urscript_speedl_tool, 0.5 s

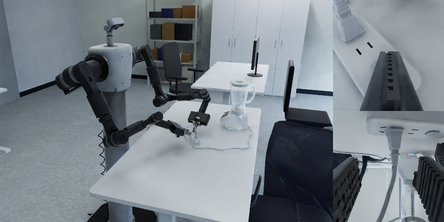R 144 817 1821, 83 44 33, -37 0 93, 39. L 194 845 1921, -39 58 -72, -88 -1 47, 0. Camera 903, 0 34 94, 100 0 0

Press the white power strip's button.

speedl(in_tool([0.000, 0.000, 0.000, 0.00, 0.00, 0.00]), a=5) # right
rq_move(128) # right
speedl(in_tool([0.000, -0.011, 0.028, 0.00, 0.00, 0.00]), a=5) # left
rq_move(255) # left
